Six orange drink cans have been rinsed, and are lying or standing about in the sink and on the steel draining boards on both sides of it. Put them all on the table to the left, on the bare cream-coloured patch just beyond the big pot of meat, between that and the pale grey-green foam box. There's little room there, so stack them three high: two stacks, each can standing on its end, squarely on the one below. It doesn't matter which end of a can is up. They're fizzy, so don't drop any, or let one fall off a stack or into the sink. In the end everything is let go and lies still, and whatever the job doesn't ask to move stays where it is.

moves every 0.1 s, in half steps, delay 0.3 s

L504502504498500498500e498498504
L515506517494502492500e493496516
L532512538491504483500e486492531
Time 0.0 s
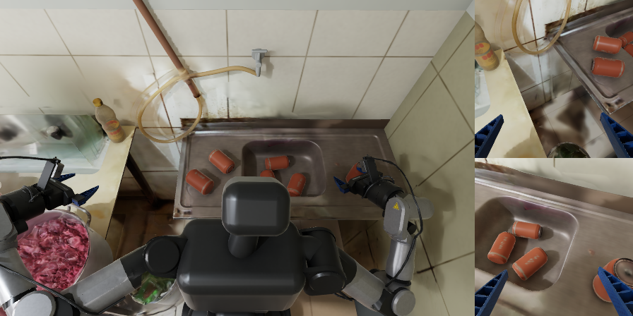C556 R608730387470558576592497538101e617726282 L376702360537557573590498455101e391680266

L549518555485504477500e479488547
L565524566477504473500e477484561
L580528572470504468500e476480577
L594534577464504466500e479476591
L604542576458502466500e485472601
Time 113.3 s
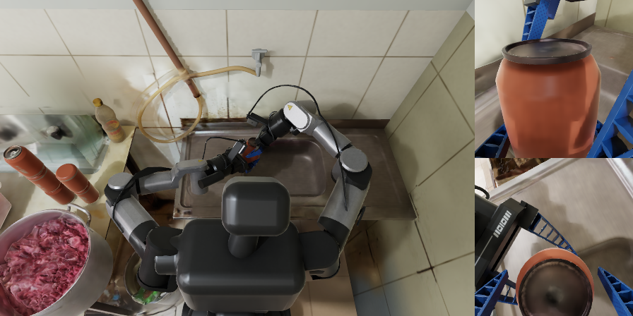C556 R516735418443582500531522592100e589679361 L519745418572534561565500424072e409706351

R548460495
R556446495
R554446495
R556448495
R556448495
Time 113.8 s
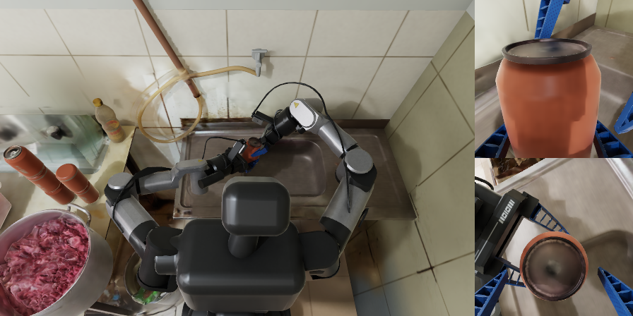C556 R524729416443582499532522592100e592677359 L519744418572534561565500424072e409706351

R532466498e509474488
R508486500e500482494
hold
hold
hold
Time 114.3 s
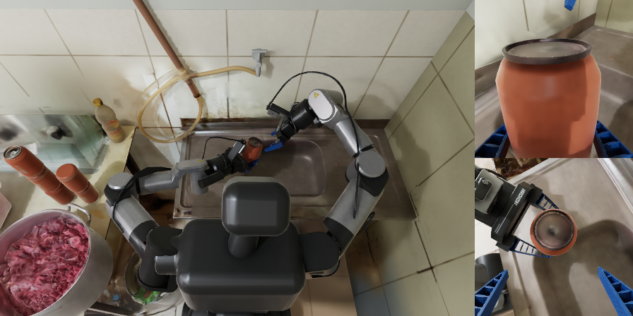C556 R534720415443582500532522592100e596672356 L519744418572534561565500424072e409707351

hold
L492492504508486496490
L482486505519474491490
L482488497519470487490
L480492497517470487490
L480488499519470485490
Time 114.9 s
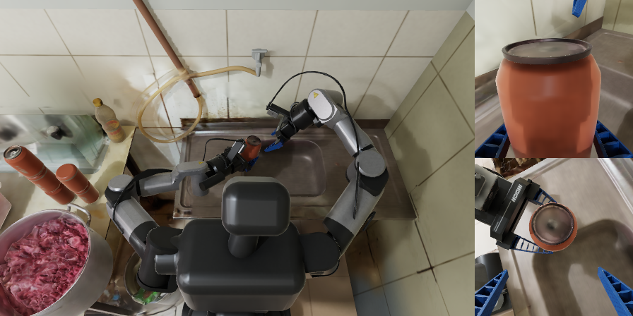C556 R534720415443582500532522592100e596671356 L517742420567529568570504429072e409711350

L480490499519470485490
L480492499517470487490
L482492499519470487490
L480492501519470487490
L480496501519470489490
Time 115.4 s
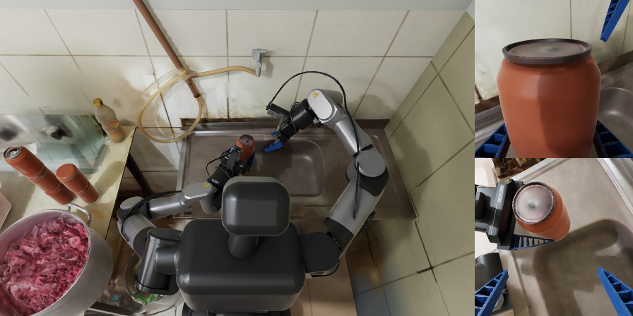C556 R534720415443582500532522592100e596671356 L511737421545505589589506454072e416734339

L490500499510482493490
L502508496
L502506496
L502506496
L502506498
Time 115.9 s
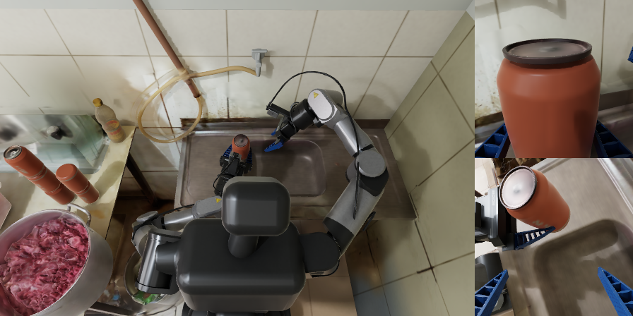C556 R534720415443582500532522592100e596671356 L507734421527490596596504473072e426746333

L502504498
L502504498
L502502498
hold
hold
hold
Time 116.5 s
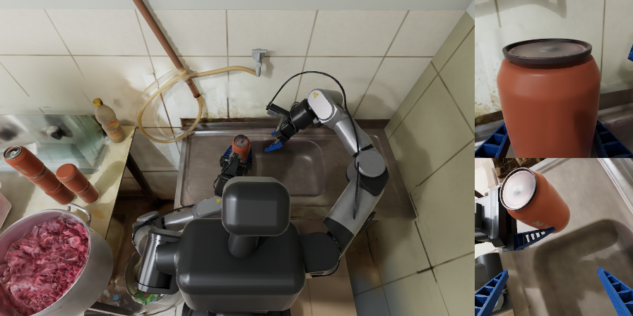C556 R534720415443582500532522592100e596671356 L507735421527490596596504473072e426746332

L492496506500498502490e498498502
L471482520504490502490e498498502
L436458543510480501490e498496504
L399438561514468503490e496494508
L364422569516458505490e496492508
L334410569516450503490e495492510
L304400562516442501490e495490512
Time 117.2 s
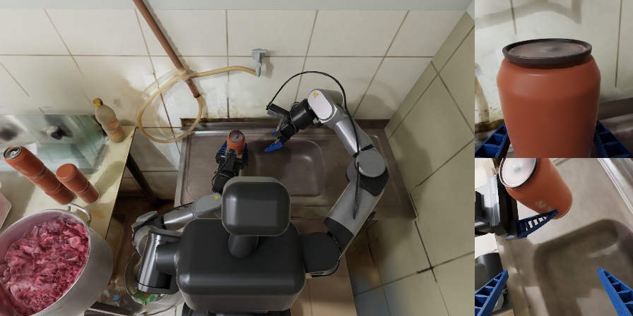C556 R534720415443582500532522592100e596671356 L496729428515486598599506486072e426745333

L279396544516436501490e493490512
L261398519514432499490e493490510
L246410492510428497490e491490510
L240422462506426492490e489488509
L243436434505426488490e490488507
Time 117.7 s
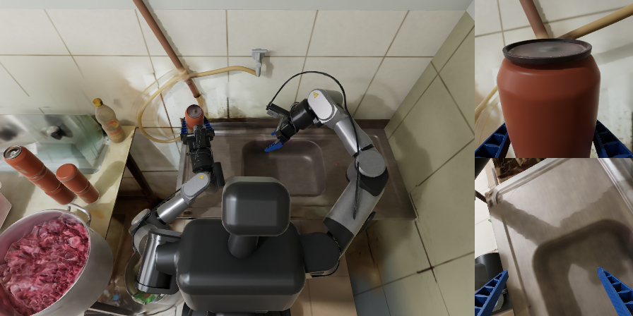C556 R534720415443582500532522592100e596671356 L451708440470475592594508532072e424743335

L253454407501428486490e490490505
L270476386499430482490e488490503
L295496371497434478490e488490503
L321510364495440478490e490492501
L349520364495446476490e490494501
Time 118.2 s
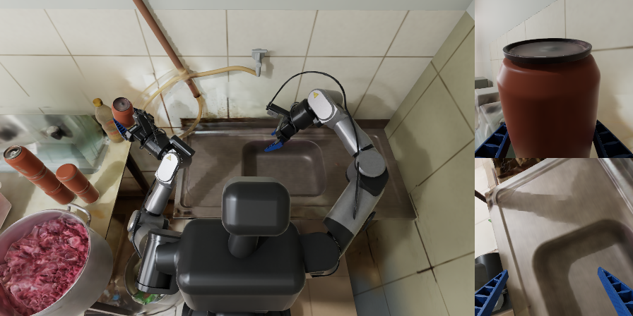C556 R534720415443582500532522592100e596671356 L387693425419478554555500584072e422741337

L379532371495454476490e490494499
L408532389495462478490e492494500
L431530406497470480490e494496500
L454524431499478486490e496496500
L474512461498488492490e496498500
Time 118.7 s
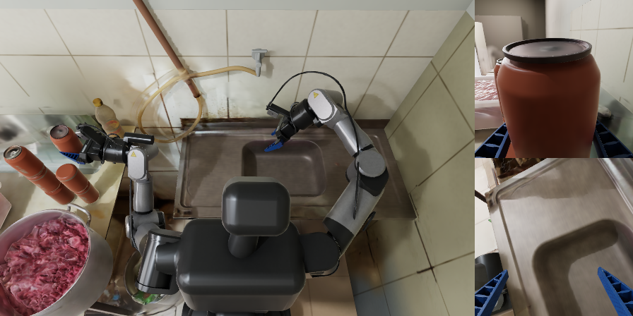C556 R534720415443582500532522592100e596671356 L345699389400501506506499600072e420740337

L491504487e498498502
hold
L500496504
L500496504
L500496504
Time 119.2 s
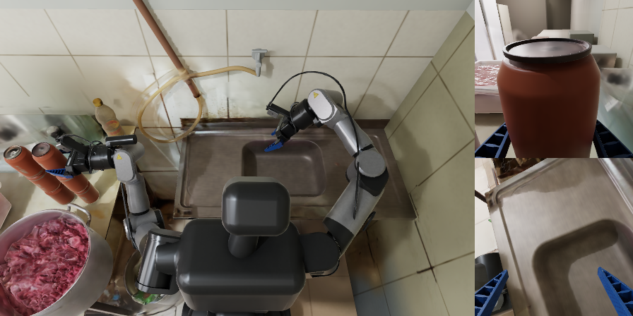C556 R534720415443582500532522592100e596671356 L339703379401509495495500600072e419739336

L500496502
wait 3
L500502500
L500506500
L500510500
L500514500
L500514500e520512501
L500514498e522512503
L500516496
L500514498
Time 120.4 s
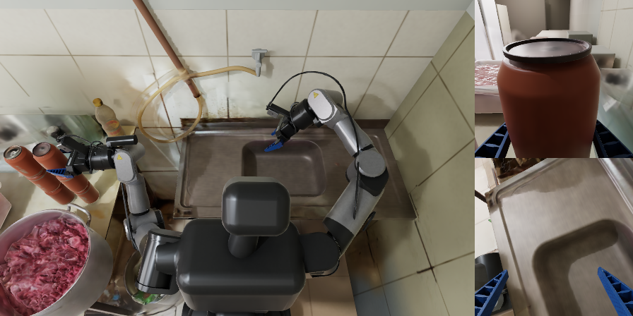C556 R534720415443582500532522592100e596671356 L339704380400508496496500600072e420740336

L500510498
L498508498
L498508496
L500510496
L500510498
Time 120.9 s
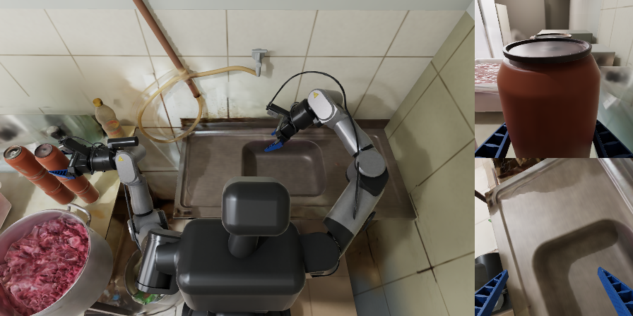C556 R534720415443582500532522592100e596671356 L339706380400509496496500600072e422741336

L500508498
L500510498
L500510498
L500510498
L500510498
